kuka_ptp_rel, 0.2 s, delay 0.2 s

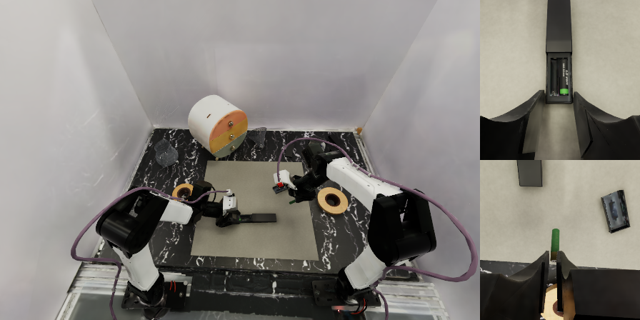R joints 13 97 70 -57 -28 -77, 299 -188 97, 0 48 -88, 100 3 2, 9. L joints -26 106 36 25 55 39, 259 38 23, 1 -91 -41, -100 -1 -1, 33. Camera -81 8 817, 62 2 -78, -1 -100 -3

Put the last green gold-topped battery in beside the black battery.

R: PTP_REL {A1 2.72, A2 -1.02, A3 -4.23, A4 8.52, A5 -3.98, A6 5.60}
R: GRIP(0.0)
L: GRIP(18.0)
